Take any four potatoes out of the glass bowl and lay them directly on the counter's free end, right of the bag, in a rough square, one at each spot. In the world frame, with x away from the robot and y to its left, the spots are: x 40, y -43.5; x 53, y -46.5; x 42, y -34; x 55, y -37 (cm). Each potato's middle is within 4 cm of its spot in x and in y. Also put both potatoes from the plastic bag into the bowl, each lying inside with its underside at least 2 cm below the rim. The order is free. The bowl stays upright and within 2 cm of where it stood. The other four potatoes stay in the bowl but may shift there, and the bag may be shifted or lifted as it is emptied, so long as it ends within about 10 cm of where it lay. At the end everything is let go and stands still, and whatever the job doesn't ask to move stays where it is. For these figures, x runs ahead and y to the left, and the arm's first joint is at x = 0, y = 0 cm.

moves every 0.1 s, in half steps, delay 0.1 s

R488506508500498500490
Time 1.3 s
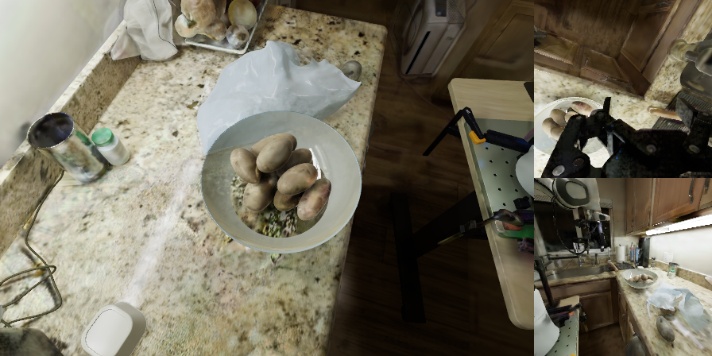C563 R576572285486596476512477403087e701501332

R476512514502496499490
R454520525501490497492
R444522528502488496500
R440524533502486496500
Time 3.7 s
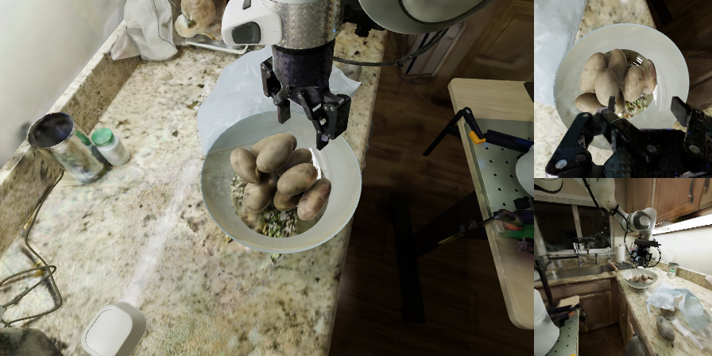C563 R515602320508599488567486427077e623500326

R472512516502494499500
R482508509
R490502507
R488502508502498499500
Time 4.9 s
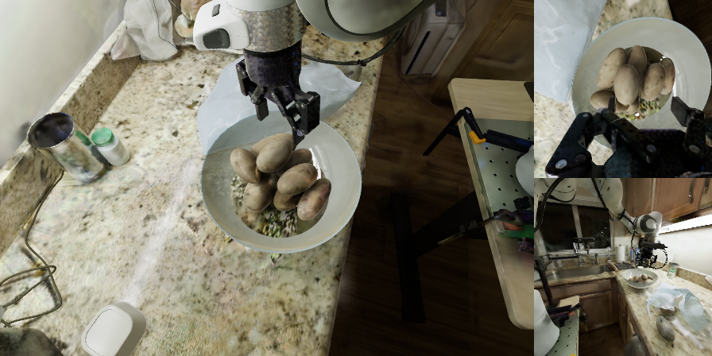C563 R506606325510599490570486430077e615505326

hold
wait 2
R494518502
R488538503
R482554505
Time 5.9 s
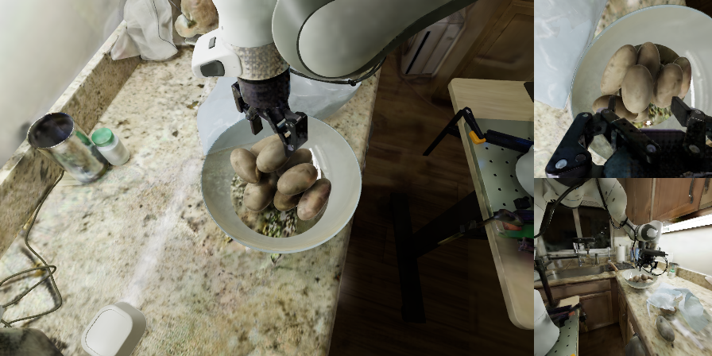C563 R503619326510599490570486430077e609510326

R497524499
R501522497
R501528497
R499522498
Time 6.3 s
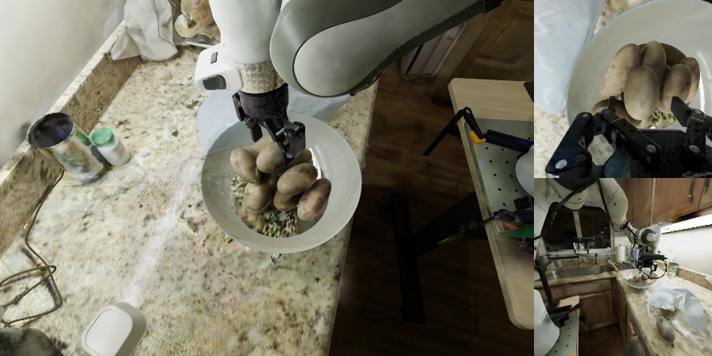C563 R503624326510599490570486430077e607511326

R500514500
R502512499
R502516499
R499516498
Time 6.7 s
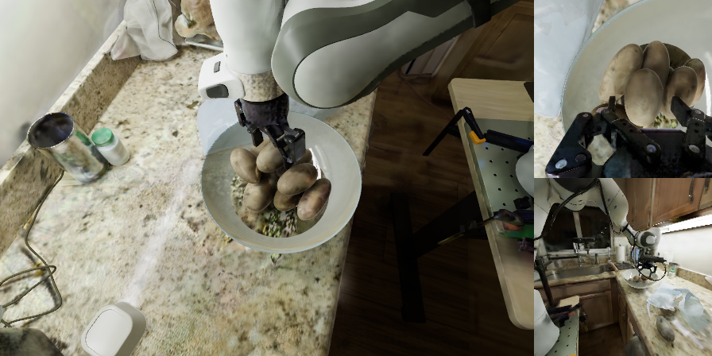C563 R504627325510599490570486430077e606512325

R499514498
R499514498
R499510498500500500460
R500506500500500500460
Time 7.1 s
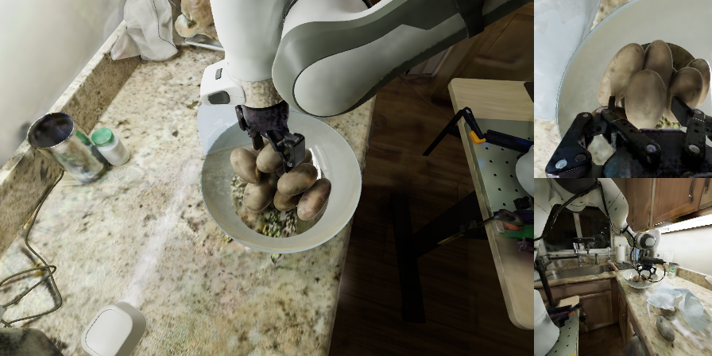C563 R504629325510599490570486430076e606512325

R500504500500500500460
R500502500500500500460
R500502500500500500460
R500502500500500500460
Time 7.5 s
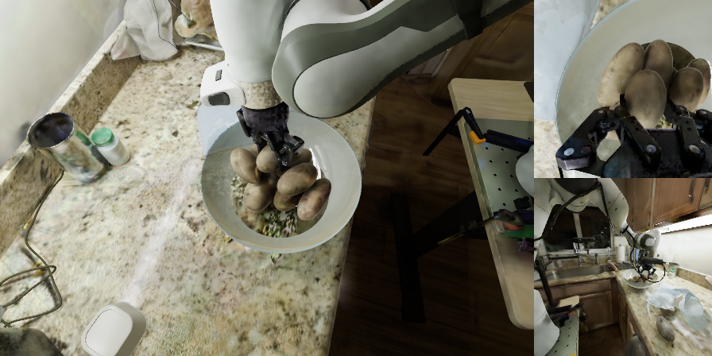C563 R504629325510599490570486430051e606512325

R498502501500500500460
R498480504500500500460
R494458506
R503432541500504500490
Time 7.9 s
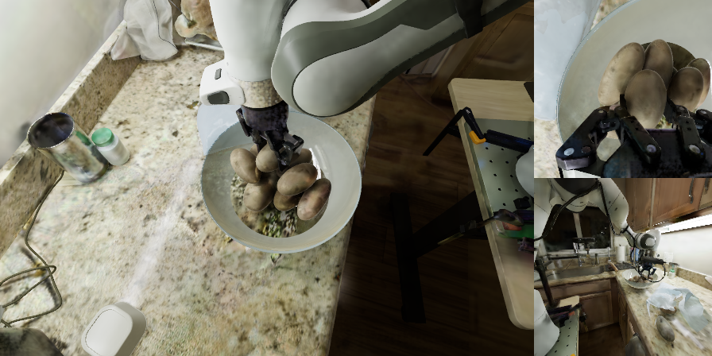C563 R503626325510599490570486430051e607511326

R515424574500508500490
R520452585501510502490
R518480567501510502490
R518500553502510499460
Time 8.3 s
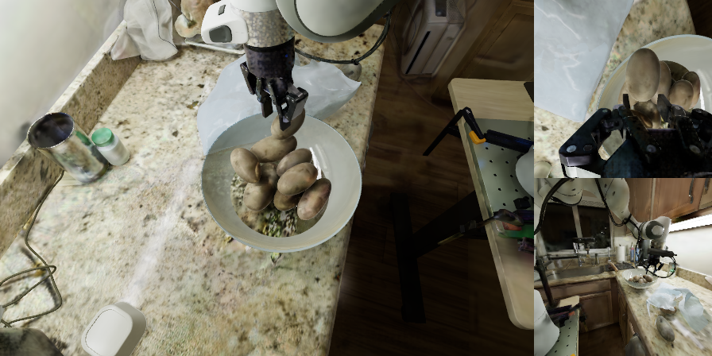C563 R506615340508599489565487426039e611508330

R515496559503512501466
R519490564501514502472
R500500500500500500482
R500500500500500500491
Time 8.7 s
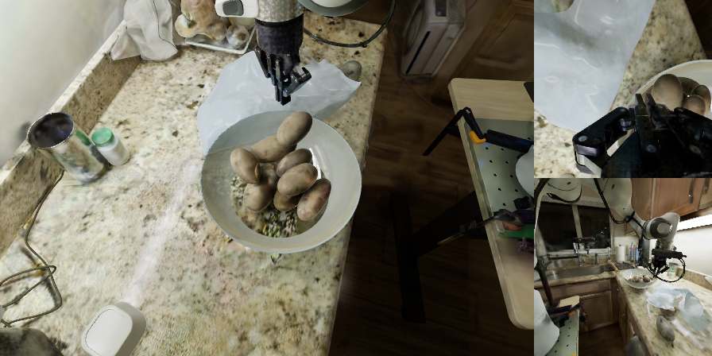C563 R509615351507599490560488421004e613506332

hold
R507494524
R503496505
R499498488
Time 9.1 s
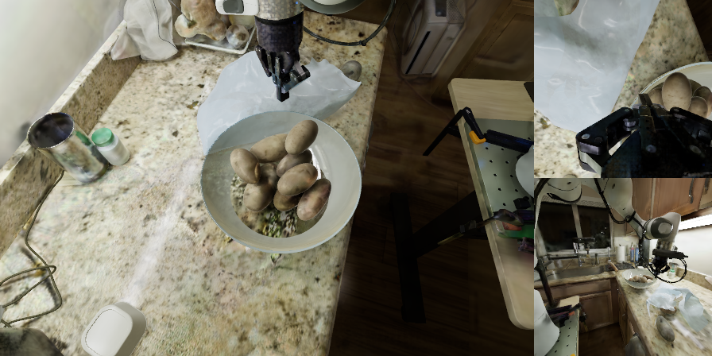C563 R508615351507599490559488421000e613507332

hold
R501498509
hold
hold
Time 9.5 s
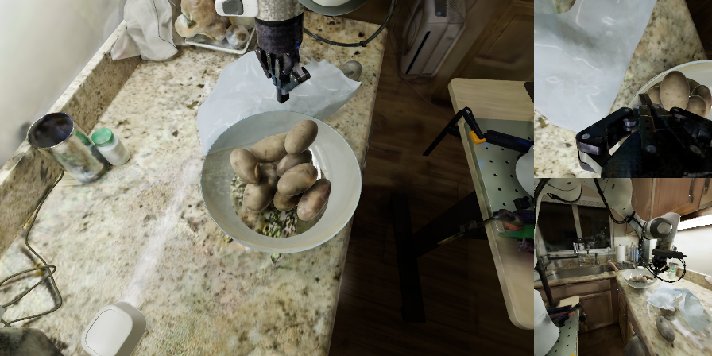C563 R508615351507599490559488420000e613506332

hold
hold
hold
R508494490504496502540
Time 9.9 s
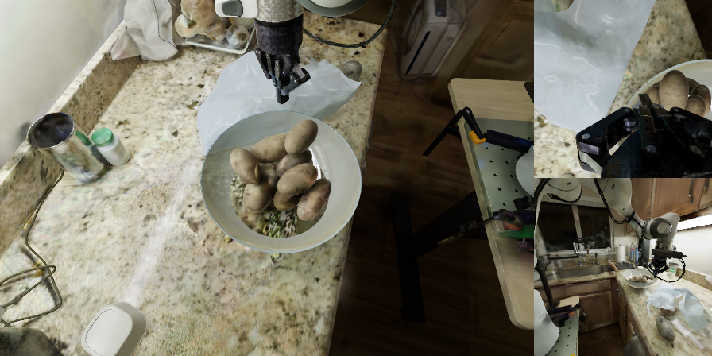C563 R508615351507599490559488420000e614506332

R515486478509494506540
R515486478510494508540
R512492485506496506540
R511494488509492506540
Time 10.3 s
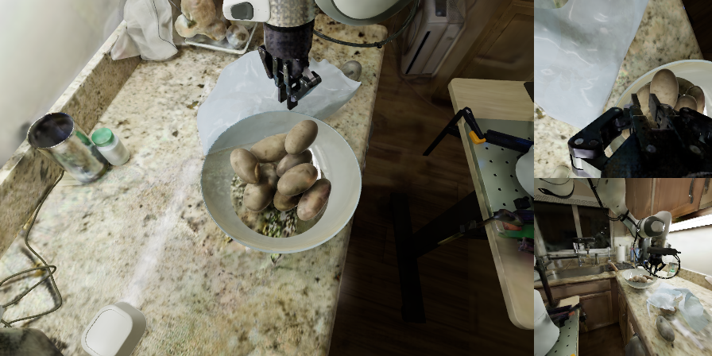C563 R511612347504600495562494422024e619503330

R515488478512490511540
R519482471512492511539
R511492488506496506530
R503496498504498502522
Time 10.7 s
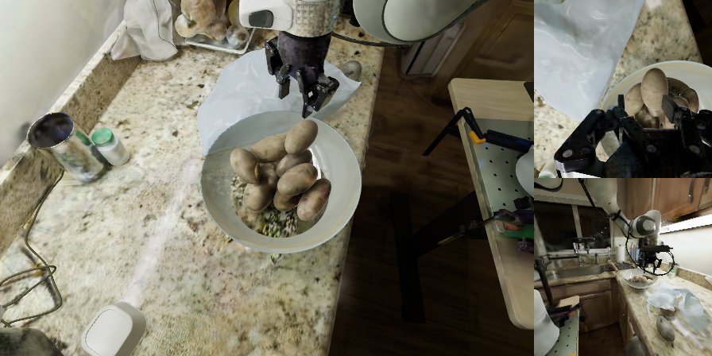C563 R514610343498600502567503426060e625499328

R503496493504496502513
R507492486505496504500
R508492487503498505500
R504496495
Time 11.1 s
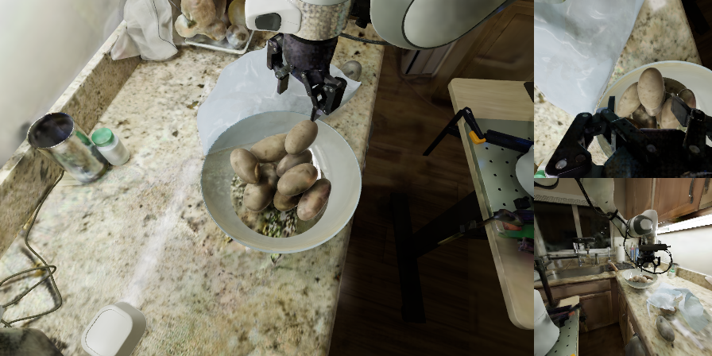C563 R515608341495600504569506427078e628498328

R504498495
R504494492
R505494489
R504496495
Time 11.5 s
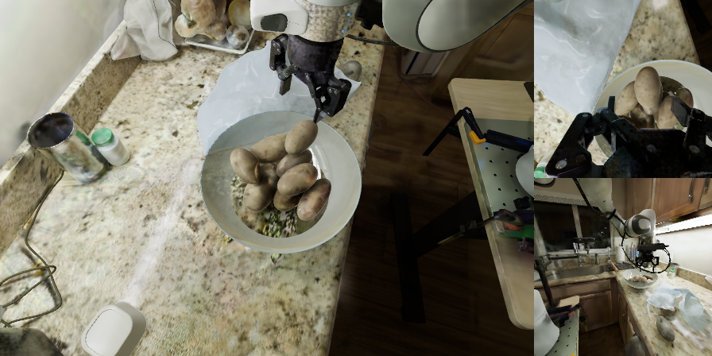C563 R516608340495600504569507428078e629497328

hold
hold
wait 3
R503524491502494499500
R508548483502490499500
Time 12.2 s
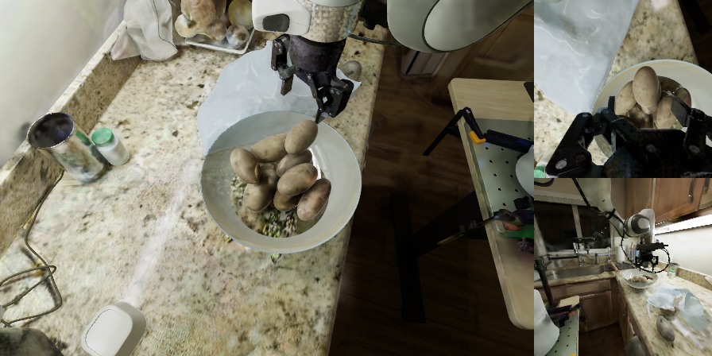C563 R516608339495600505570507429078e629497328

R507566478501490502500
R504558488501492502500
R502532496
R499524498
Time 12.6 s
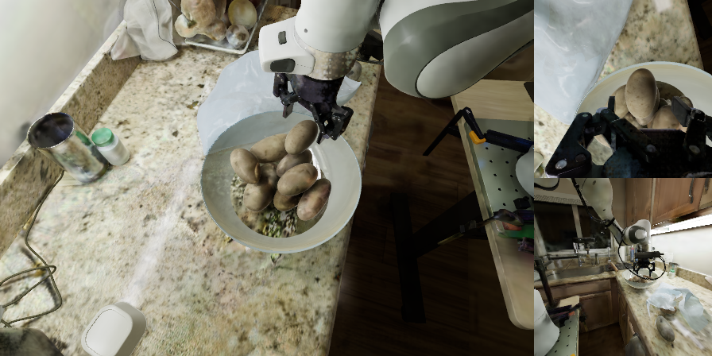C563 R518620336495600506574507433078e626499327

R497524499
R499530498
R499522498
R499512498
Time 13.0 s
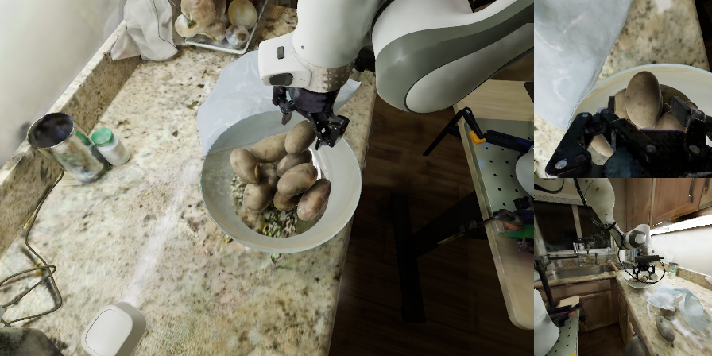C563 R518625336495600506574508433078e623500327

R499512498
R499516498
R499516498
R499512498
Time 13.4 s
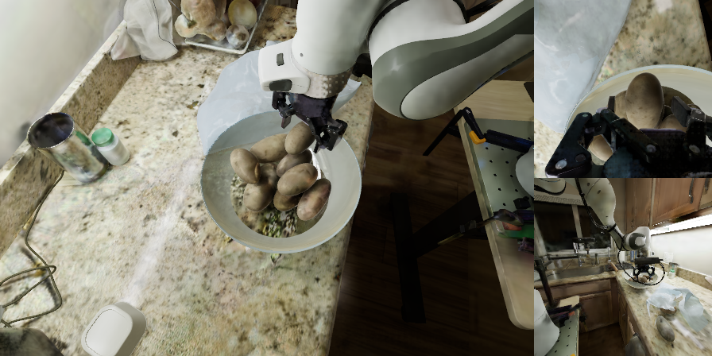C563 R517628336495600506574508433078e622501326

R499512498
R499510498498498501460
R499506498498498501460
R500500500497500499460
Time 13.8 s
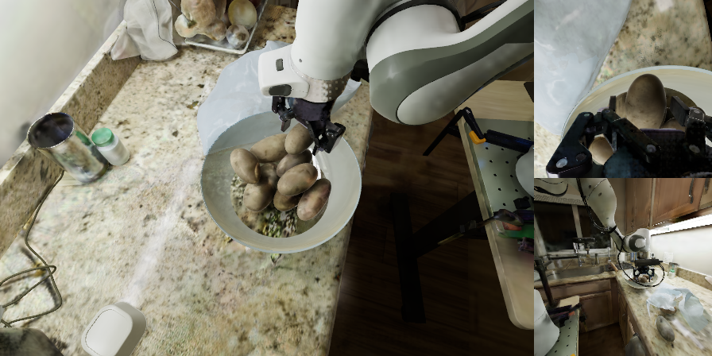C563 R517629336494600506574508433066e621501326

R501500497499500498460
R501500497500500500460
R499500498500500500460
R500500500500500500460
